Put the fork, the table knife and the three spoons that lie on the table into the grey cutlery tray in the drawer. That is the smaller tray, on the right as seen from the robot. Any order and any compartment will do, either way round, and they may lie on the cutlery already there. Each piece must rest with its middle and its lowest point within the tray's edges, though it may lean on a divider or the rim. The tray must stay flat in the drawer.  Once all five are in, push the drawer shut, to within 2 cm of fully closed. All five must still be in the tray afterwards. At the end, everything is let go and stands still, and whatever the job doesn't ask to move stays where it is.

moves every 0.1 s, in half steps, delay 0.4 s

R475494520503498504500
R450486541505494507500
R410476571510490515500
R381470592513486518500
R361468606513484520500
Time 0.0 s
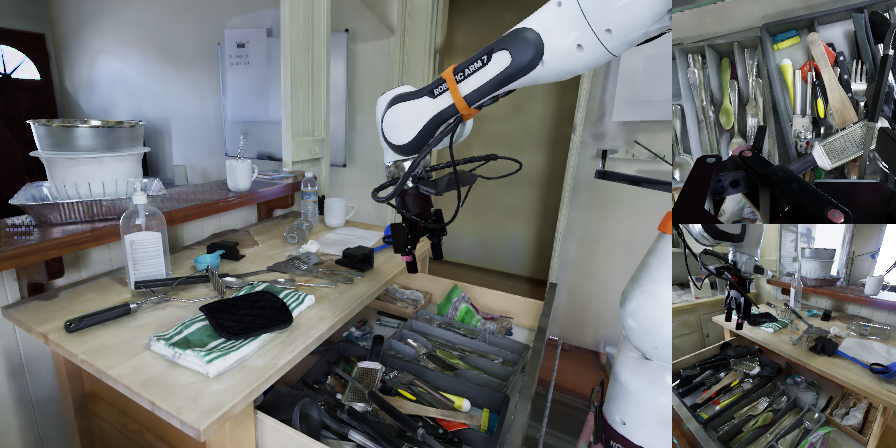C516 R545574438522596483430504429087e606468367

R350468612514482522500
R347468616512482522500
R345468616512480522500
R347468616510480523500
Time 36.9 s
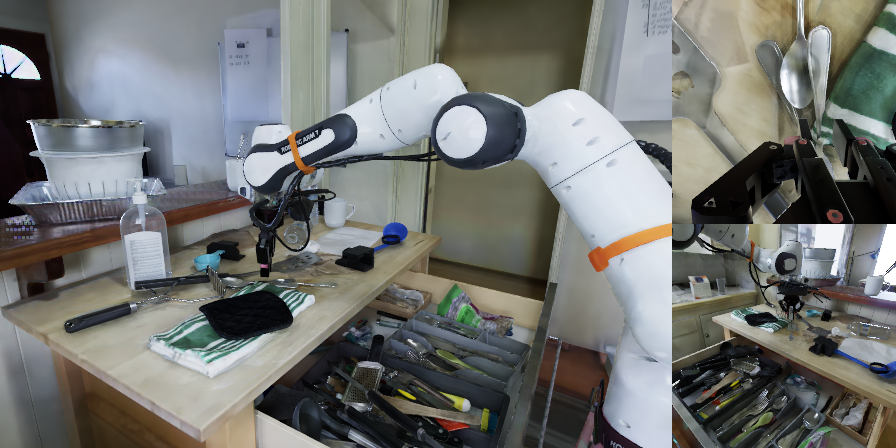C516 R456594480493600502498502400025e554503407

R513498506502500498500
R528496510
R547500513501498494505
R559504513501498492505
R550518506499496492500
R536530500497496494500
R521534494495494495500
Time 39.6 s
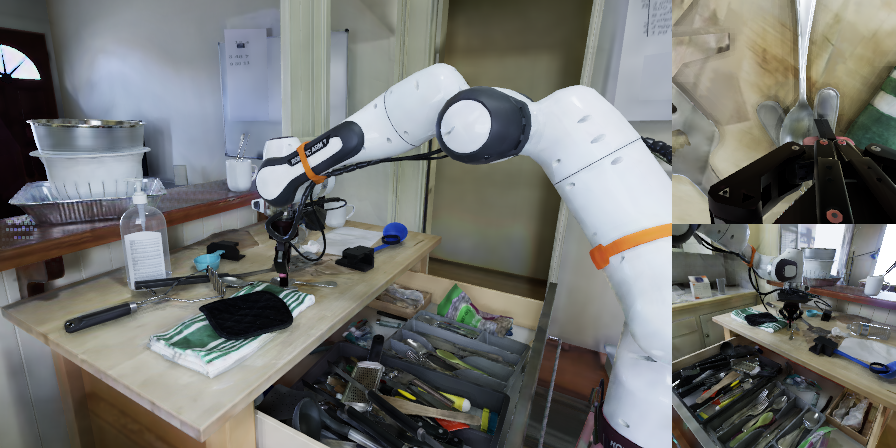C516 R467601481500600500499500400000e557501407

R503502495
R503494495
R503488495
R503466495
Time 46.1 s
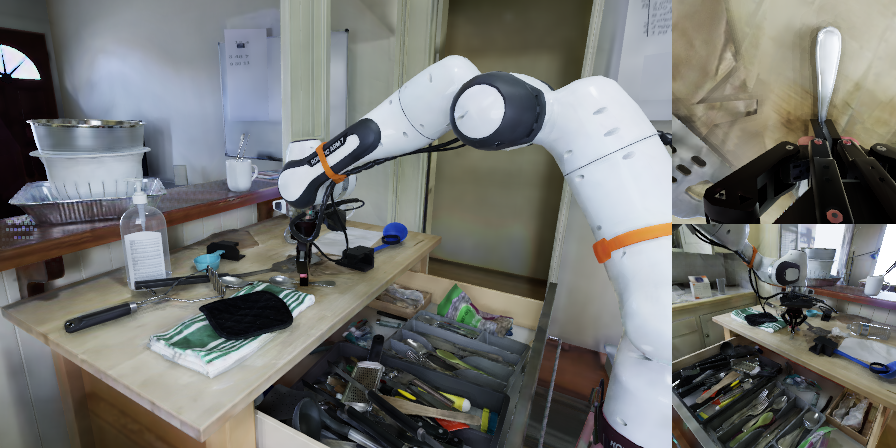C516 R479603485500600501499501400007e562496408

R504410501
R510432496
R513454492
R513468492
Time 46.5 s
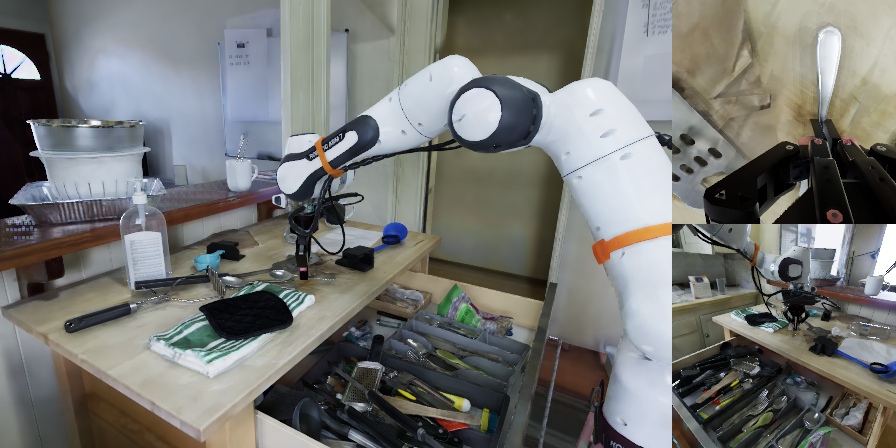C516 R479598488501600501498501400007e562497408

R515472490
R513472492
R513472492
R511476494
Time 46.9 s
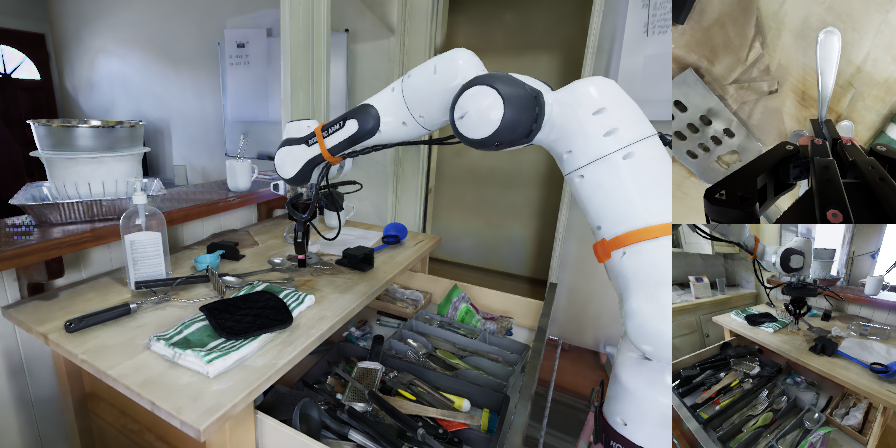C516 R478592489501600501498501400007e562496408

R507486495
R505498495
R503506493
R501508494
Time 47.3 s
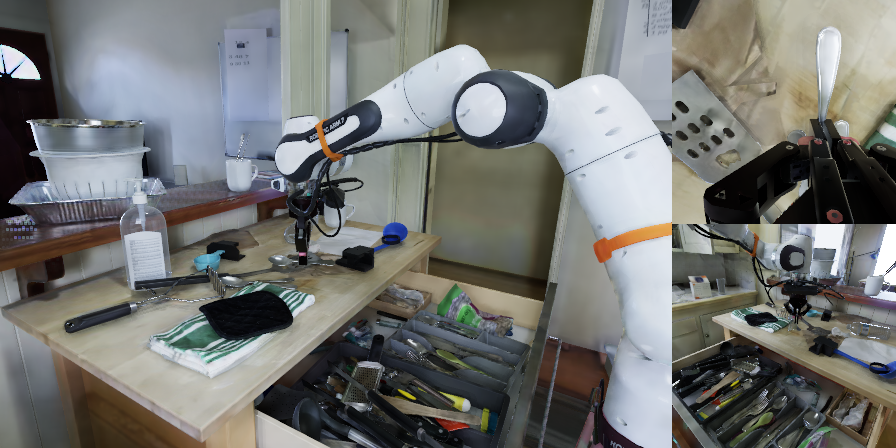C516 R479589488501600501498501400007e563495407

R497506496
hold
R496500503
R497498505
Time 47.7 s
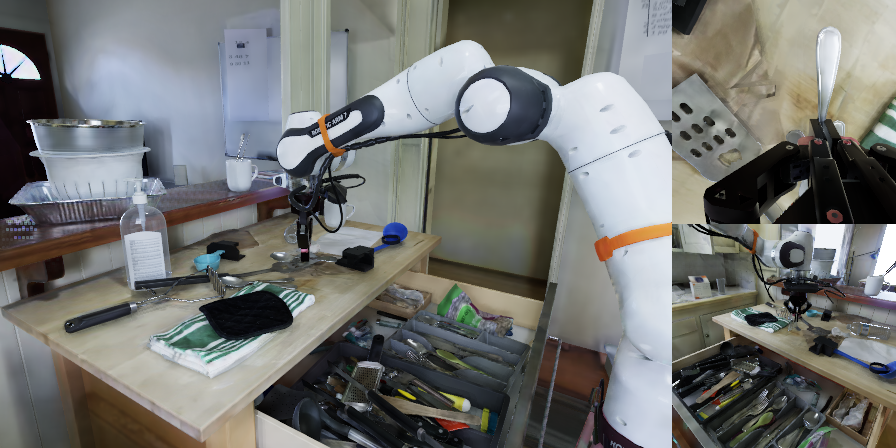C516 R480588488501600500498500400007e564494407

R497498505
R497500505
R497500505
hold
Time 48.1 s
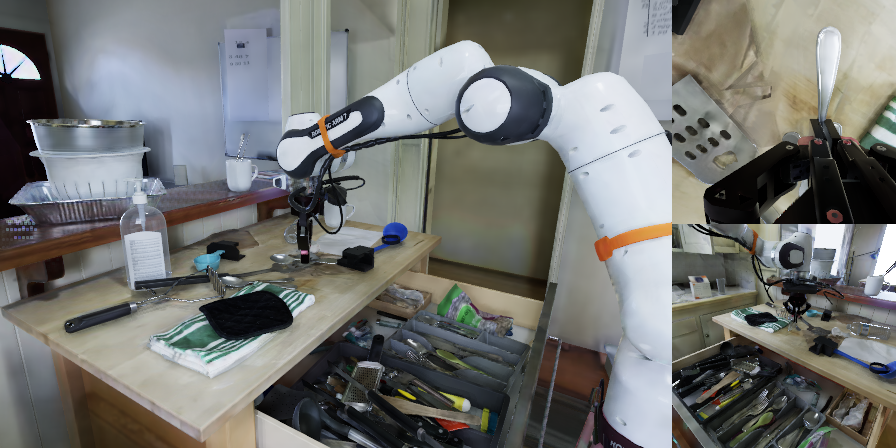C516 R480588487501600499498499400007e564494407

hold
hold
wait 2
R525500492500506500493
R550498484500512500493
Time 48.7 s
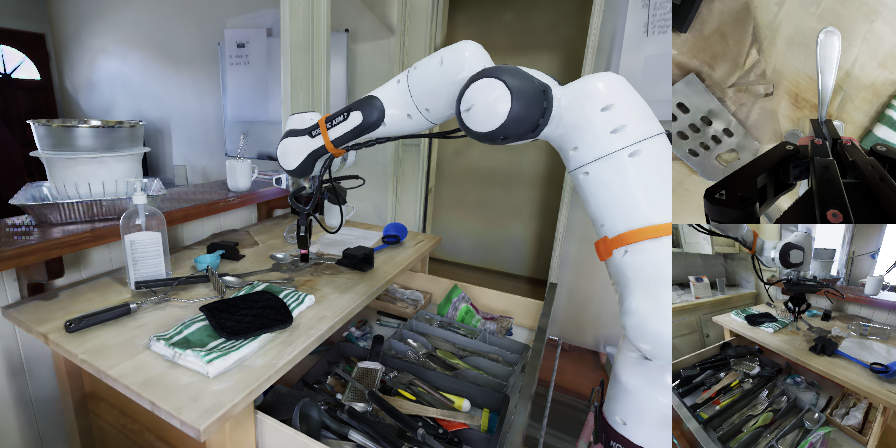C516 R479588488501600500498500400007e564494407

R594492466500522500493
R628484451500530500493
R658478440500538500493
R675474433500540500493
R685476431500542502493
R688480433500542502493
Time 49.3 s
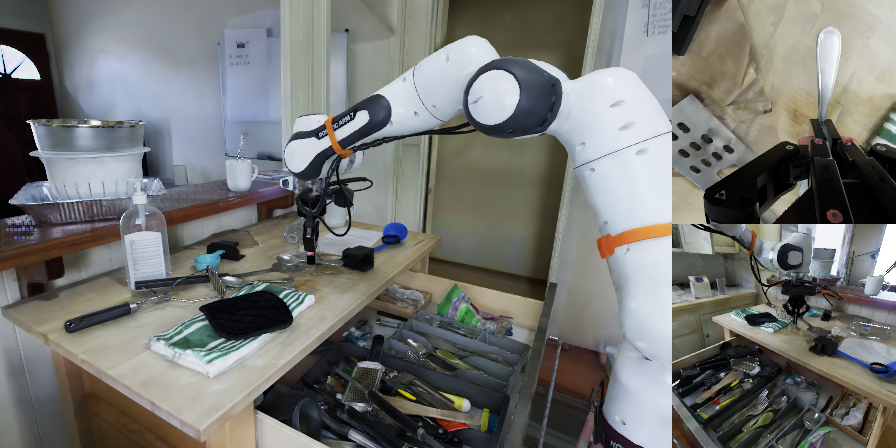C516 R486589487501600500494500400007e568490405

R687486439500540502493
R683488444500538502493
R679496453503538504493
R676504459503536504493
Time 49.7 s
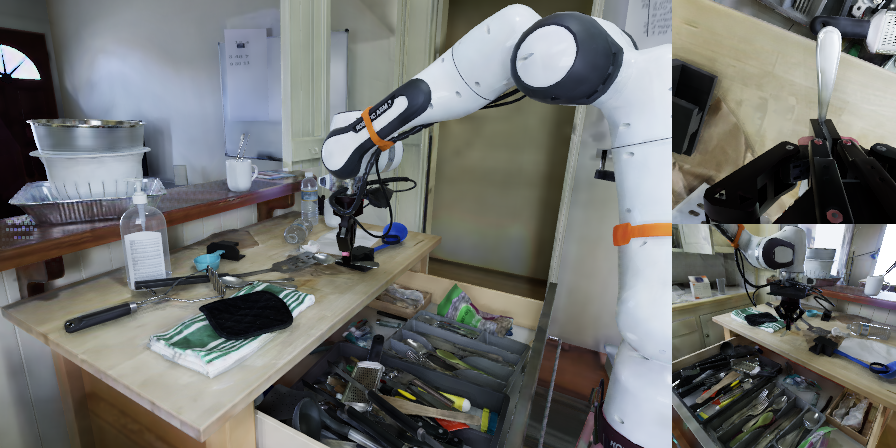C516 R513587480501600500474500403007e582478394

R670524462502534502493
R665542467502532502493
R641576473504528499493
R622604478504524499493
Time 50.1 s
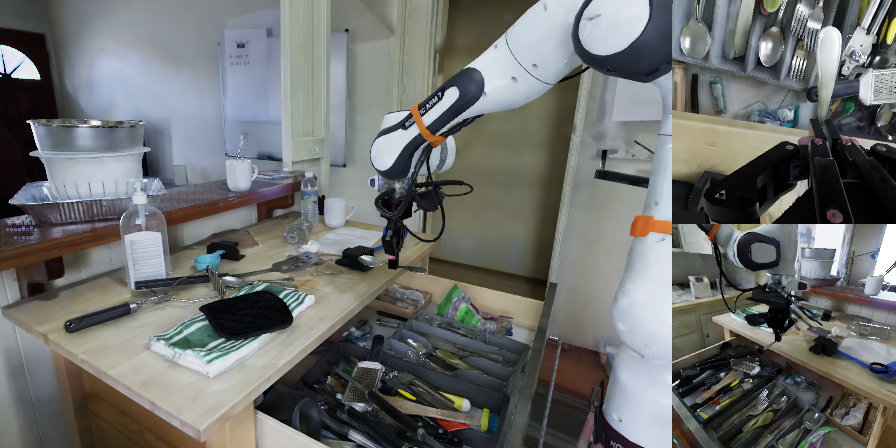C516 R536587475501600499459499409007e594471384

R585632484504516497493
R555652491504510497493
R531660501
R516666510
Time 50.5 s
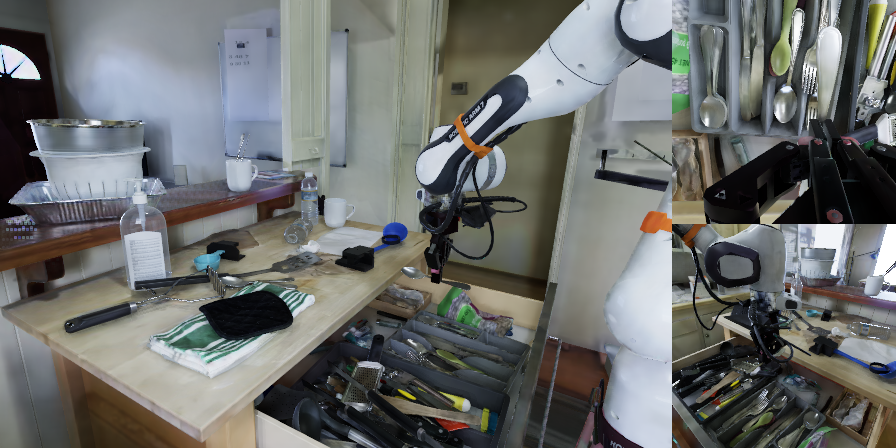C516 R560595470499600498445498416006e602469378

R509652517
R504640522
R498612523
R494590527
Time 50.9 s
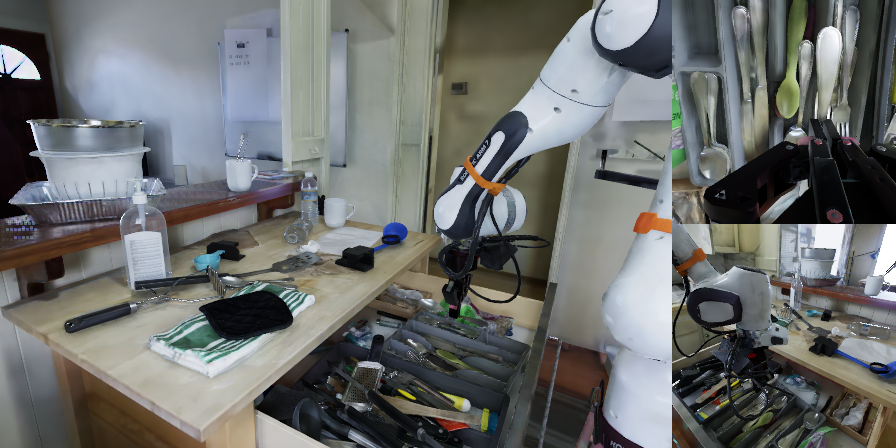C516 R569616465499600501440500420006e599471384

R493560530
R491540532
R491522530500498500521
R492512528500498500521
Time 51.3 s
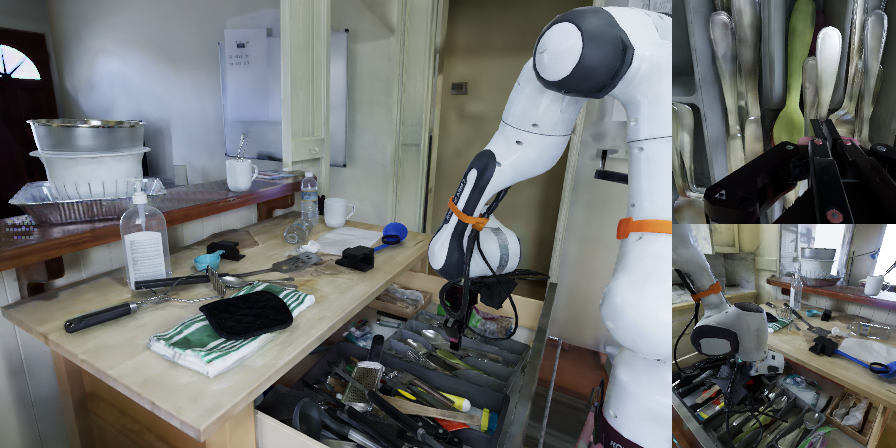C516 R571635464500600500440500420006e590477398

R492508526500500500520
R492506524500500500511
R494508523
R493508521
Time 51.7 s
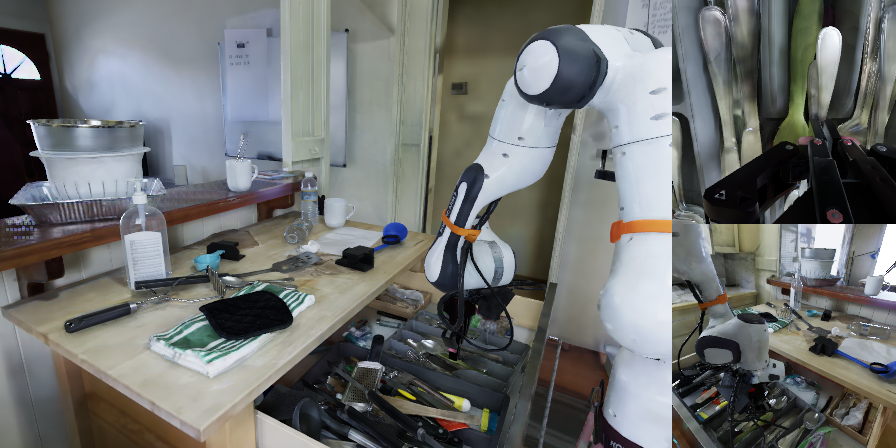C516 R571640464501600500440500420011e587481404

R495508519
R496508513
R499506504
hold
